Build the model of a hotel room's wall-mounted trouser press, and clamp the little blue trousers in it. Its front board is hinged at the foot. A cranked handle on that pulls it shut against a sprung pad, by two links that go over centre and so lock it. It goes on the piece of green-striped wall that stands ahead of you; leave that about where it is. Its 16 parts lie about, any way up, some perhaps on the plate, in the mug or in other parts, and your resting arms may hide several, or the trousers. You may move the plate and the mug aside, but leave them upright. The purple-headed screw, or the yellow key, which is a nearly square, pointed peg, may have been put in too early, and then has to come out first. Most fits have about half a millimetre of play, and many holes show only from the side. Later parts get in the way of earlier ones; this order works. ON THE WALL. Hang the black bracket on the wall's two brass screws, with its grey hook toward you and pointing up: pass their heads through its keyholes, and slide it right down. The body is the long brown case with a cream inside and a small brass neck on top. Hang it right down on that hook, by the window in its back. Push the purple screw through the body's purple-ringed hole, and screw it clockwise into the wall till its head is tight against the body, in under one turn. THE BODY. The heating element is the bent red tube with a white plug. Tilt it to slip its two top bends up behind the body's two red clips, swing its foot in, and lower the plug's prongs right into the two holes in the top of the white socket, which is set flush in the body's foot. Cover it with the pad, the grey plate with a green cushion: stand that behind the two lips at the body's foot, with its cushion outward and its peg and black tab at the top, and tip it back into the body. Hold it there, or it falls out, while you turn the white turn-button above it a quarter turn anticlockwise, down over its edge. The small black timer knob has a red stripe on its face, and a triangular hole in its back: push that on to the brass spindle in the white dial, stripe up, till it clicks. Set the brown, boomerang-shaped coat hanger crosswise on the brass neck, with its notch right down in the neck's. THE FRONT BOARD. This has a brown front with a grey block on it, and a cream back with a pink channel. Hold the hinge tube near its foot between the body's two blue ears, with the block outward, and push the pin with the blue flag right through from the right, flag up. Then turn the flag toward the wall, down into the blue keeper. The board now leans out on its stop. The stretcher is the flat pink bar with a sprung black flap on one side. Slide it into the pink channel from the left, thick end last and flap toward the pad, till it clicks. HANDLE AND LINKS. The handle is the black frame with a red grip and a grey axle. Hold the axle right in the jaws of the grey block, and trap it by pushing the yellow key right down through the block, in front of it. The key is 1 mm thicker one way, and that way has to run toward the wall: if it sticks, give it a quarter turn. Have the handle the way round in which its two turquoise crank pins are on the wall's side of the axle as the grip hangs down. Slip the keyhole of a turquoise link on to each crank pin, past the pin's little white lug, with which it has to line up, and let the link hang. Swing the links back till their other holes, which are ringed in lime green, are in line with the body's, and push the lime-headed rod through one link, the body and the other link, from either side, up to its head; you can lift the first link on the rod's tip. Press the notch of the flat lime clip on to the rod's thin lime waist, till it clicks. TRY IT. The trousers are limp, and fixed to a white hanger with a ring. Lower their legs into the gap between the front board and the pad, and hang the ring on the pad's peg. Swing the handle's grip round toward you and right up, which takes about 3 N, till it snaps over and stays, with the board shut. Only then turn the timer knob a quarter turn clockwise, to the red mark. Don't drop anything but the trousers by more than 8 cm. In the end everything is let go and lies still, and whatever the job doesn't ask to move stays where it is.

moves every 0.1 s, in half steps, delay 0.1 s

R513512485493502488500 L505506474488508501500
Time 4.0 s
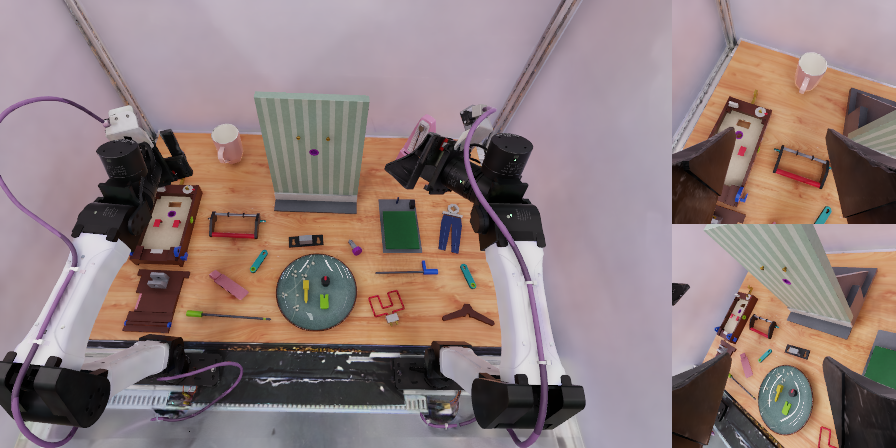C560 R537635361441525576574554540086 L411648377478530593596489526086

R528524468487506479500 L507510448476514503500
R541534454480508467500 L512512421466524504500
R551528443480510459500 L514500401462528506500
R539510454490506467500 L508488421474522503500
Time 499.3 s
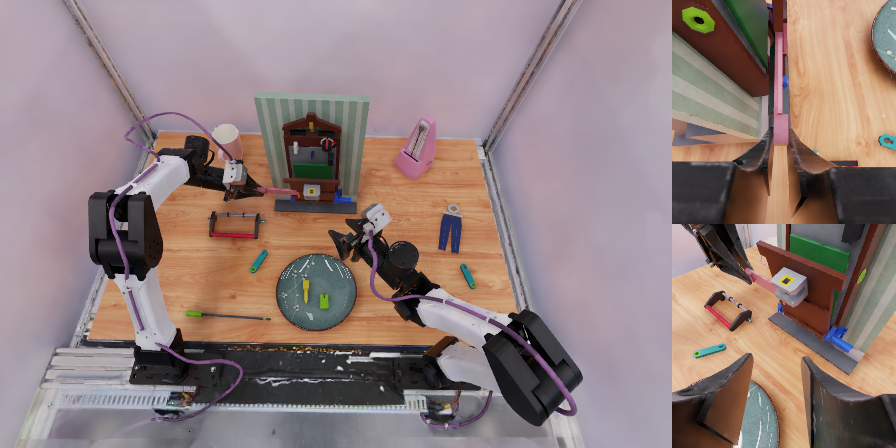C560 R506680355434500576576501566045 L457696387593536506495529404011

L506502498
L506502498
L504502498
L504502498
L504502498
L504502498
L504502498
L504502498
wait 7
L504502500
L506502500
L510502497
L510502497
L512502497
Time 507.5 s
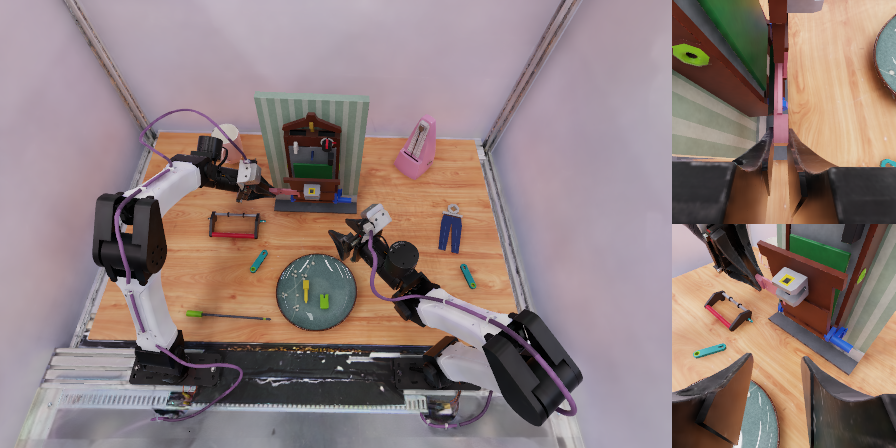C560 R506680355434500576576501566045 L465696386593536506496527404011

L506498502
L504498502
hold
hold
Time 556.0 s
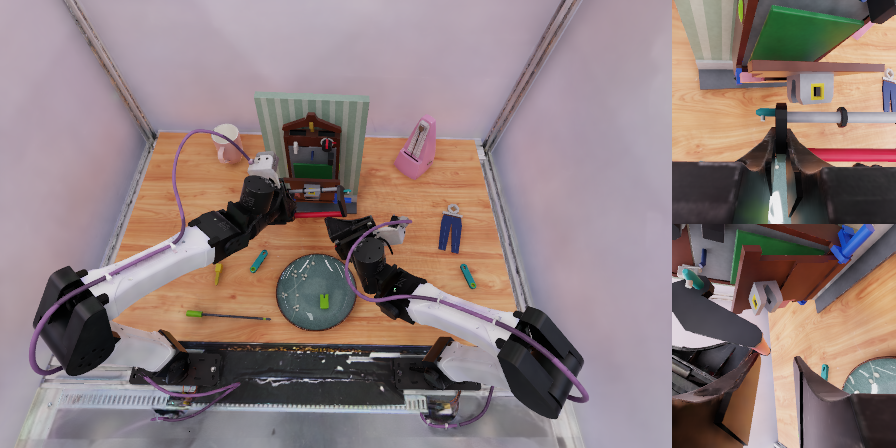C560 R503680355473522594536593489030 L479678369533549581592466483008

R483476515506492508500
R483478517506494506500
R485480521506496506500
R487478521506496506500
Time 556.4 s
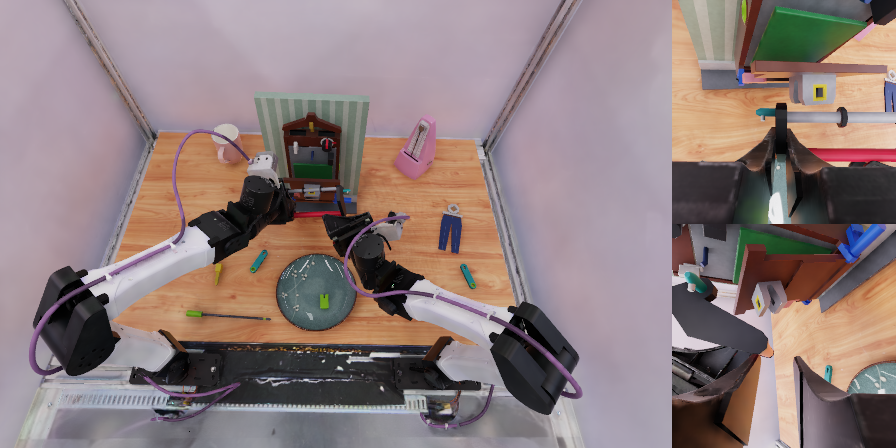C560 R501680356470521593535593490030 L479678369532549581593466484008

R493478518506498506500 L504500496
R497478514506498504500 L506500496
R499478512506500504500 L508500494
R499478510506500504500 L508500494
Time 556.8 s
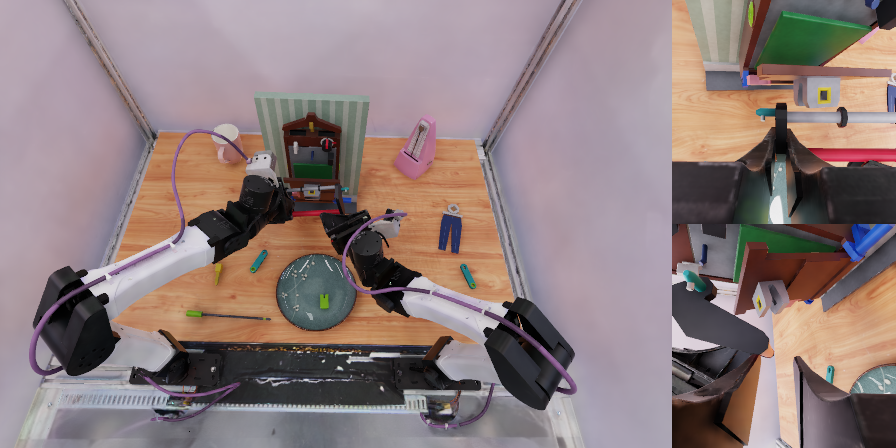C560 R500680358469521593535593490030 L478678370530548582593467485008

R499478510506500504500 L508500494
R499478510506500504500 L508500494
R499478510506502504500 L508500494
R500480508506502506500 L508500494
R498492500 L496496504
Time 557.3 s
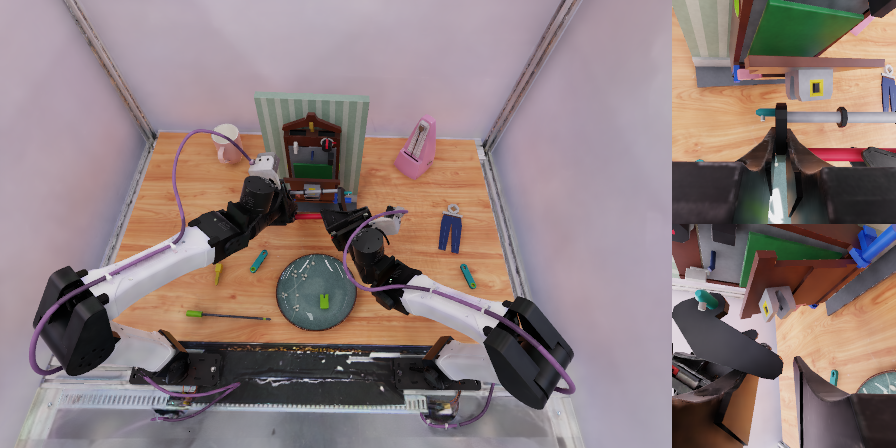C560 R500678359469519593534594492030 L480679368535549580592465482008

L488496509502494502493
R500506496 L488496509502494502493
R502508496 L490496509502494502493
R502510496 L490496509502494502493
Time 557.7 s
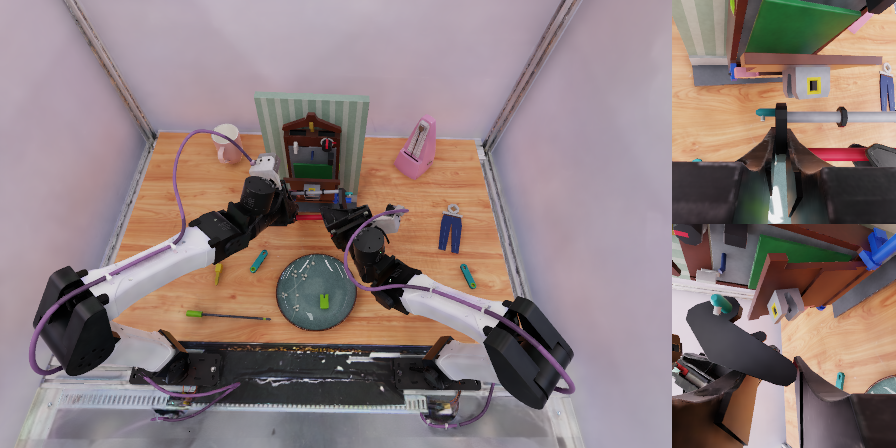C560 R499676360469517593532594494030 L480679367536550579592465481008

R502510496 L490496507502494502493
R502510496 L490496507502494502493
R502510496 L492496506
R504510498 L496496504
R504510498 L498494504
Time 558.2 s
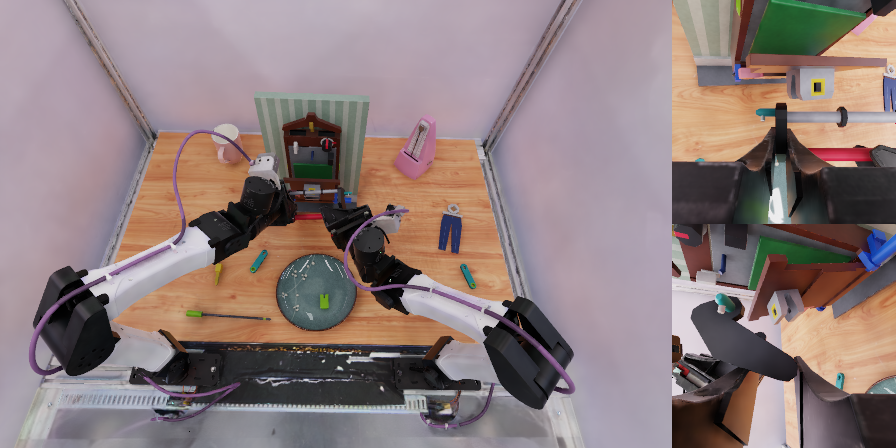C560 R500676360469517594532594494030 L479679368534550580592466483008

R502510498 L502494502
R502510496 L502494502
R502508496 L504494502
R502504498 L504494502
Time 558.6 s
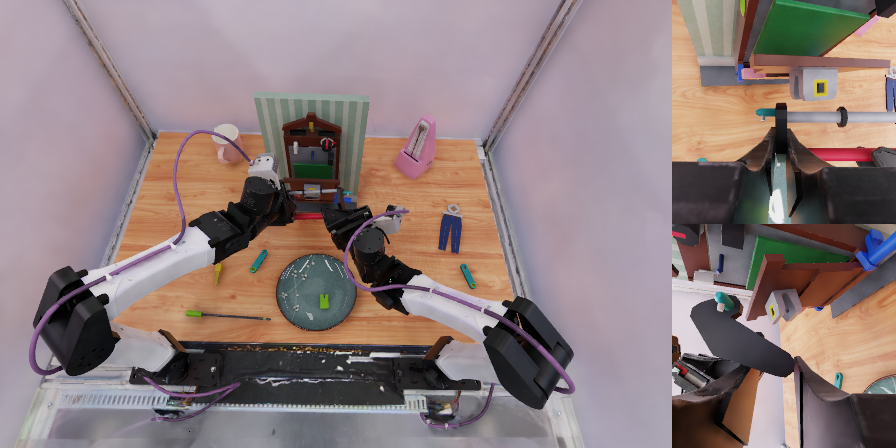C560 R500677360469517594533594493030 L479679368533550580593466483008

L504494502
L504494502
L502494502
R500498500500500500470 L502494502
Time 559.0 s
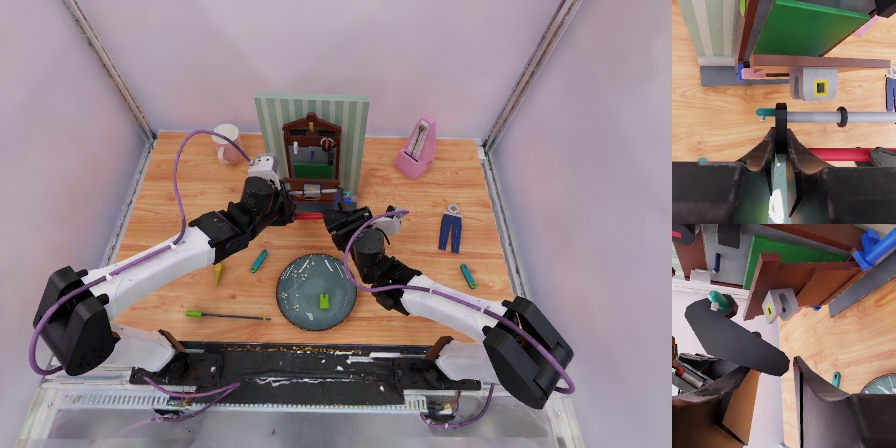C560 R500678359469518593533594493030 L479679368533550580593466483008

R500498500500500500470 L502494502
R500498500500500500480 L504494502
R498496500500500500487 L504498500
R500496500500500500487 L504498500
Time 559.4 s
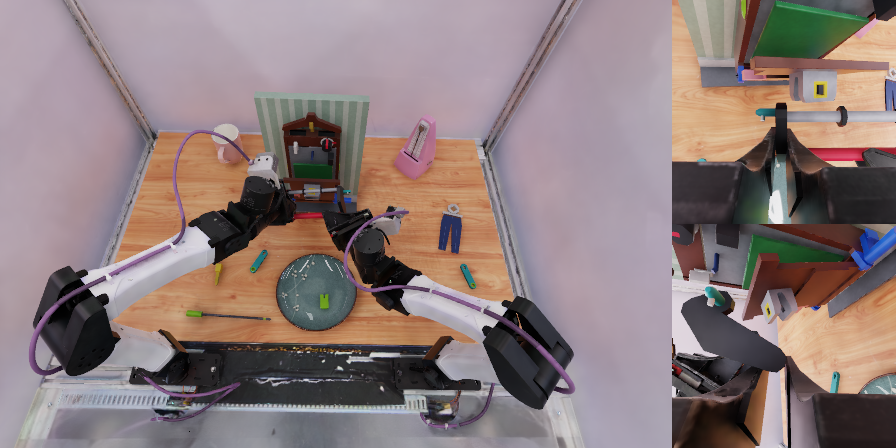C560 R500678359469518594533594493013 L479679368532549581593466484008

R500496500500500500487
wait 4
L500500500500500500515
L500500502500500500515
L500500502500500500514
R498492502 L498504500
R496488502 L496512498
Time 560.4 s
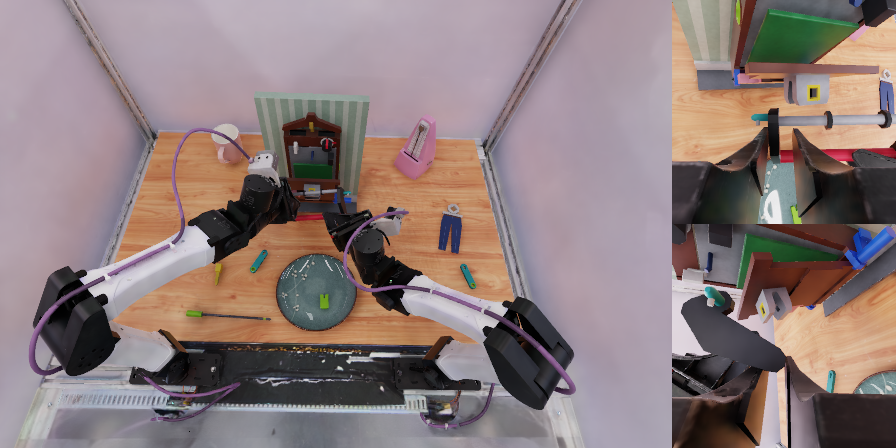C560 R501679359470520593535593491013 L480677369534548581592465483022

R496486502 L496512498
R496486502 L496512498
R496486504 L498512496
R496486502 L498512496
R496486502 L496512498
R496488502 L496512498
R496490502 L496512498
R498492502 L498510496
